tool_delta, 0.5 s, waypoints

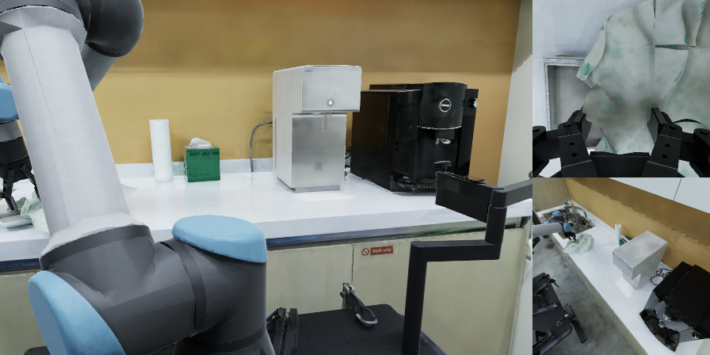R -585 269 953, 13 98 14, 66 -19 72, 51. Camera 326, 0 22 98, 100 0 0

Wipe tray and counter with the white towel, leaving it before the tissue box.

R499524506500500500461
